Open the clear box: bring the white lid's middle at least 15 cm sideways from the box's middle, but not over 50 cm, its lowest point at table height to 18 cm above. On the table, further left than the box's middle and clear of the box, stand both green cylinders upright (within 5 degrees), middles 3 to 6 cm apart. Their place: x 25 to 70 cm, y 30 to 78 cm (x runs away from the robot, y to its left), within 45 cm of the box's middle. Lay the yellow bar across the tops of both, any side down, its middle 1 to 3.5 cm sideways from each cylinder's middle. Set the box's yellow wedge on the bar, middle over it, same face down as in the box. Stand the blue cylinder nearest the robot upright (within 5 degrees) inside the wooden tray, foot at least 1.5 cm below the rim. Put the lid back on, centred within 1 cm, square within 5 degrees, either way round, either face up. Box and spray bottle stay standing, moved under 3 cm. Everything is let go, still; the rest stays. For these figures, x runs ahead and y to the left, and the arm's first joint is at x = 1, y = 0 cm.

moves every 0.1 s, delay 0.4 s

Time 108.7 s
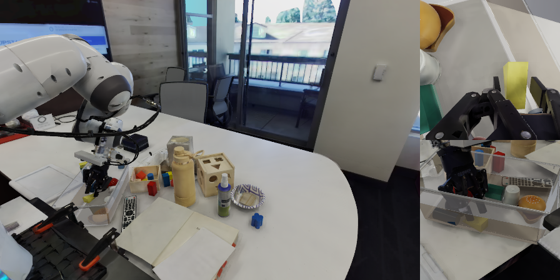C526 R365662433472584453406487532042e423525386

R499508507
R498508507502500499460
R498506506502500500460
R498504503501500500461
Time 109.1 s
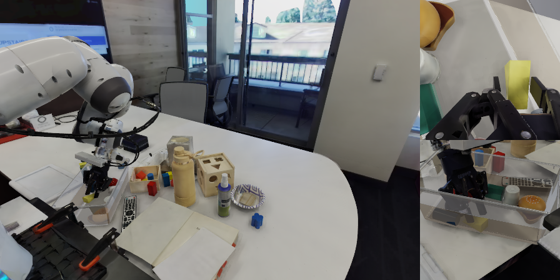C526 R365663433472584453406487532042e422526386

R500502501501501500471
R501502501500501500473
R501502501500501500473
R502496500500501500473
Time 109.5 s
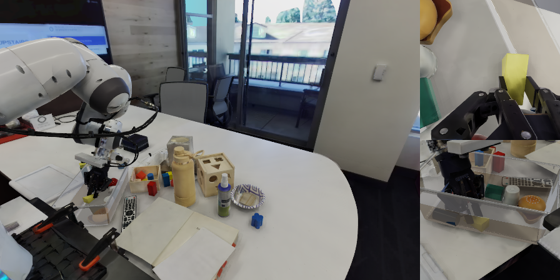C526 R364664435474585454406488531028e421526387

R504491499
R505485499
R506479498
R508467498
R509456497
R508441495
R508429491
R506417488497499500490
